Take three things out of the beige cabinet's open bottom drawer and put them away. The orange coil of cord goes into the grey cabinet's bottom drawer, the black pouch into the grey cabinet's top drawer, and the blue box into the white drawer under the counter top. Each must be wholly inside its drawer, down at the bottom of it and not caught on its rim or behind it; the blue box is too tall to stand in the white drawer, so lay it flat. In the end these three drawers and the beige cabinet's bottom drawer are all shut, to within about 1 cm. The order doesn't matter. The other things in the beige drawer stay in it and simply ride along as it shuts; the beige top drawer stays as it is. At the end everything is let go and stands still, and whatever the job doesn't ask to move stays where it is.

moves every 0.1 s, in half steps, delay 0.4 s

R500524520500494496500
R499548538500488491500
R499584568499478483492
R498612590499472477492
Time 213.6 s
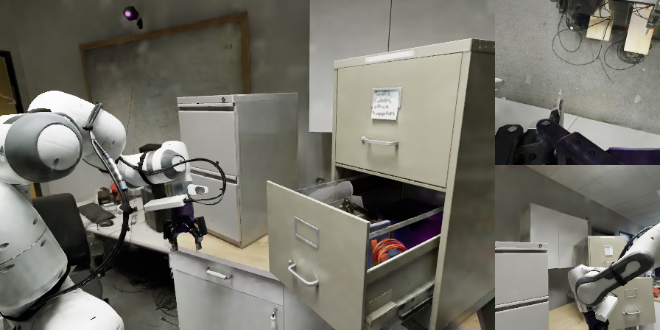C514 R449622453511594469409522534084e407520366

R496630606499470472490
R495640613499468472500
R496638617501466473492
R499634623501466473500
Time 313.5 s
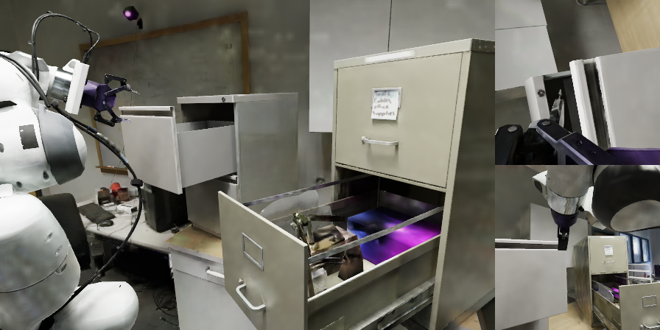C514 R416509483582536545464593491084e412521351

R632534453486556539493
R639536455494558531492
R642536456498558525500
R643540457502560519494
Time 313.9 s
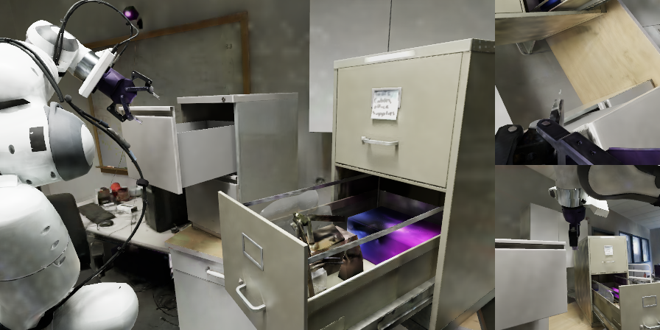C514 R430513474574564521437576489084e412520358

R643540457503562516500
R642540460504564514494
R643540464506564513500
R645538467507564512494
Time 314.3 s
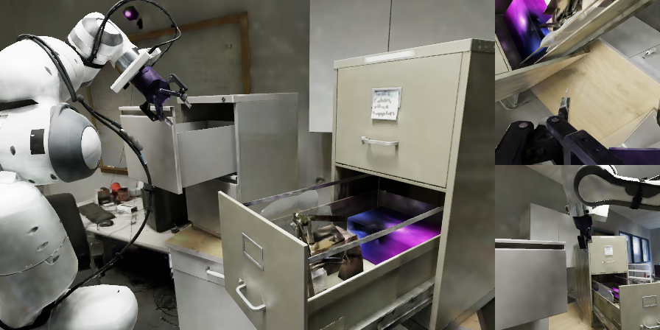C514 R454518467564577501423564506073e413520362

R649538472507562510500
R651536476507562510494
R652536479507562510500
R654534483508562509495
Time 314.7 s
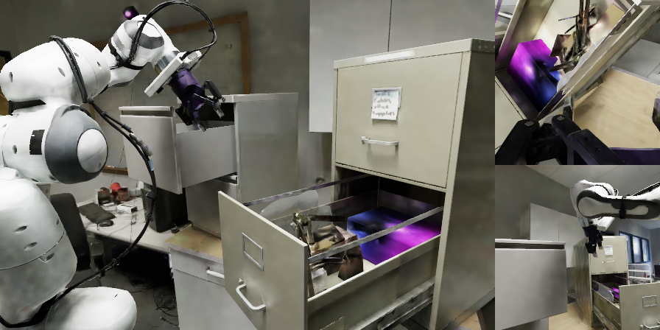C514 R481525457555582484425557533067e416520366

R657532484508562508500
R659536485506560508494
R660538487506558508500
R656558487505546511492
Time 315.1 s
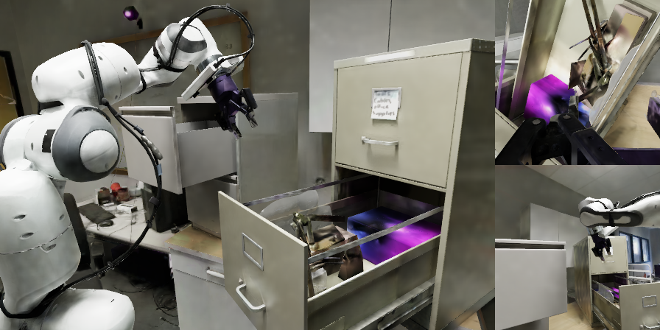C514 R504531449543586474434550557060e421521376

R650574483506536515495
R632602482508514518491
R617620478511496521495
R593638479517476523490
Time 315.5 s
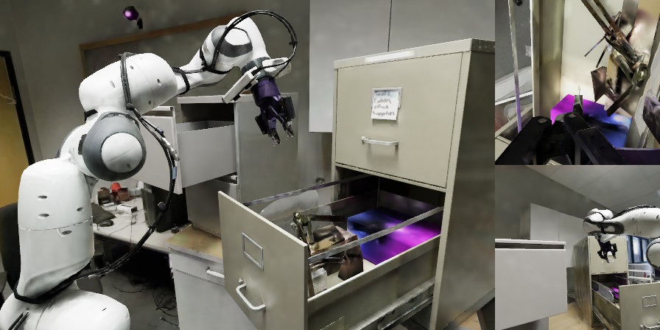C514 R529536442529591471451540577053e432527391

R572646480522464525494
R551656478526456526489
R536662478530450528494
R520660485526458524493
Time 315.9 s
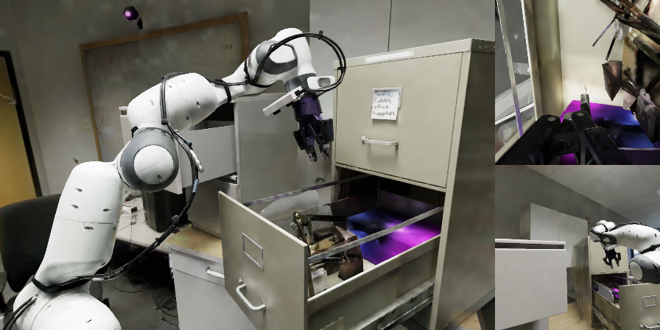C514 R551551437519595475454531584043e447536398

R511656495520466520500
R499634507513478514500
R491614519507486510500
R485574520503490507500
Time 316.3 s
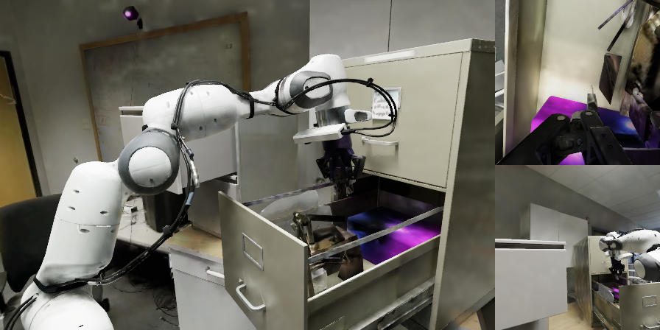C514 R564573432513599491436515575031e450535393

R482542519502494506500
R482522514502494504500
R483512512502496504500
R482510510500496504500
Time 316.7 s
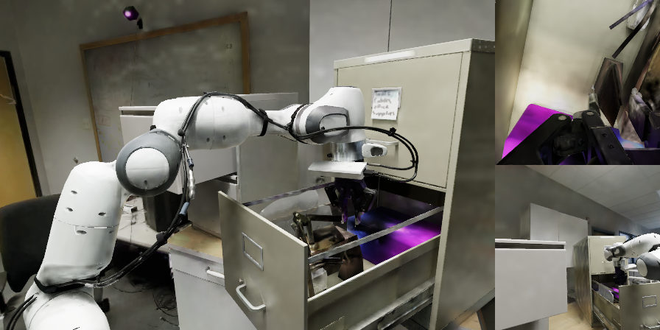C514 R568591431508600498428507569029e451534391

R482512510500496504500
R484512509500496504500
R489508505
R494504501
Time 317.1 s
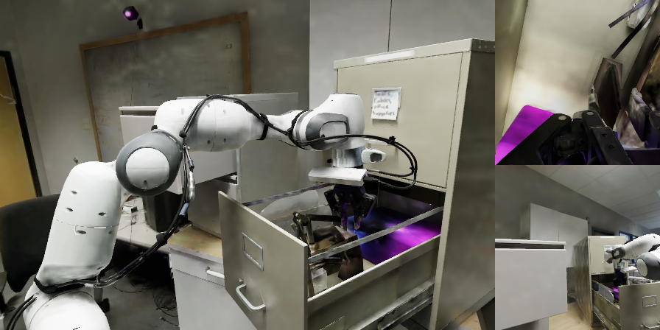C514 R568594432508600499428507569029e450534391

R497500497
hold
hold
hold
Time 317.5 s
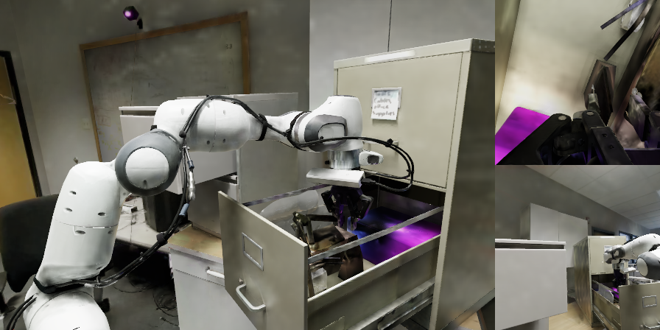C514 R566595433507600499426506568029e450534391

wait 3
R502524499
R502546499
R504562500
R511568504
R513564505
R516560506
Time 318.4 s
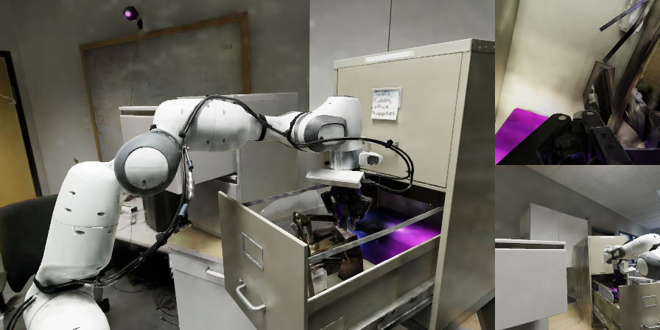C514 R565596433506600499426505567029e450534390

R517552508
R517548508
R517546510
R519544509
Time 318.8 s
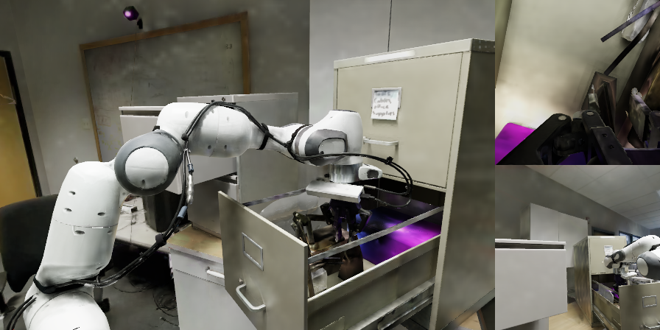C514 R565604432504600498426504568029e450534390

R519544509
R519544509
R519534509
R519522509
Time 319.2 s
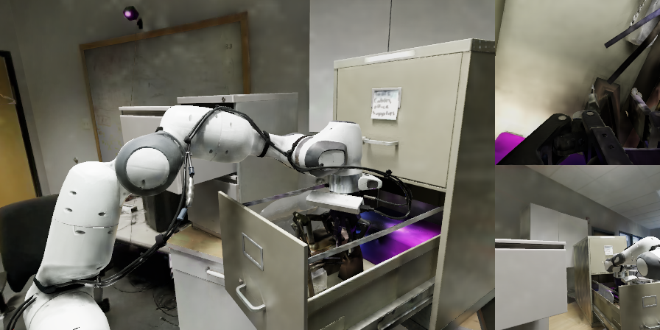C514 R565611432504600498426504568029e450534391

R519512509502502495471
R517506510502502495471
R517506510502502495474
R517506508502502495483
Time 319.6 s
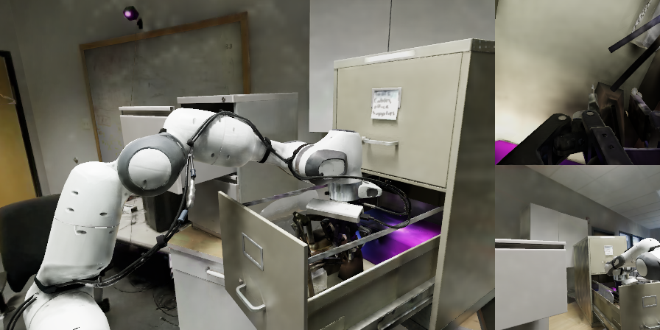C514 R565616432504600498426504568029e450535391

R516506506501502497491
R511506506501502497494
R511506504499500498494
R508506503499500498494
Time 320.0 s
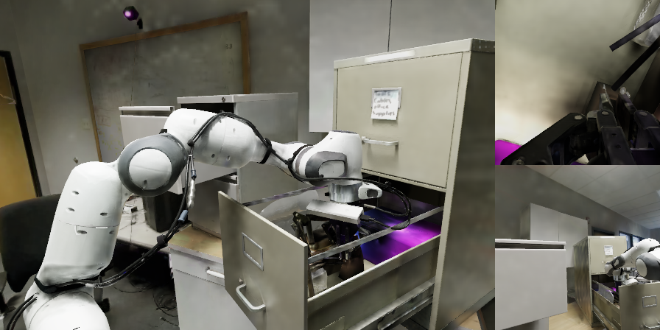C514 R565617432505600499426504568008e451535391

R507506501
R504506500
R504506500
R504506500
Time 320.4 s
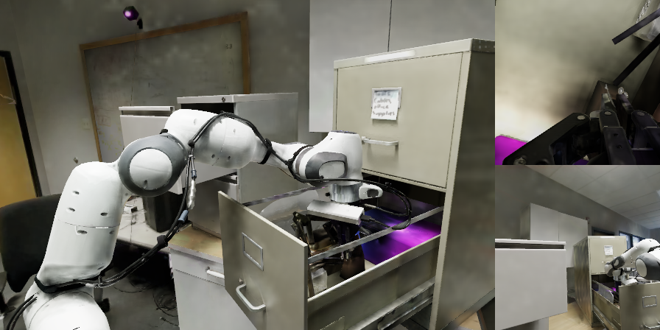C514 R566617433506600499427505568006e451535392

R506494499
R508480499
R507468497
R508454494
R504432489
R500410485
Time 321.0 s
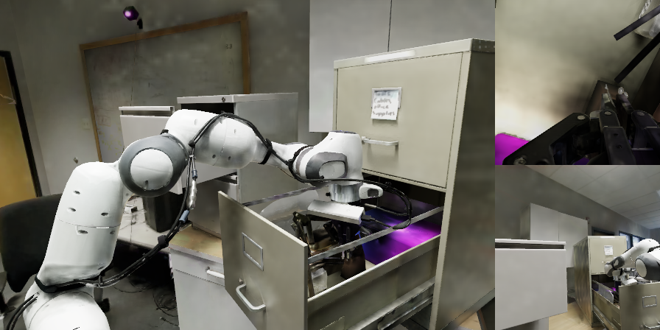C514 R567617433507600499427505568006e451535392

R494392481
R493380479
R486370478503500497495
R481362478505500491495
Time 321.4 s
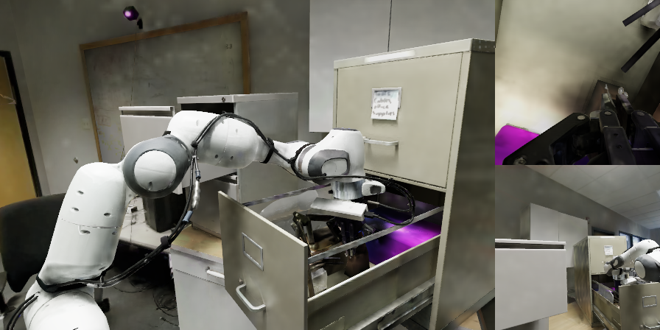C514 R570614433508600499427506568006e452536392

R473356477507500486495
R462350473508500483495
R459362472506500484495
R458378473504500485495
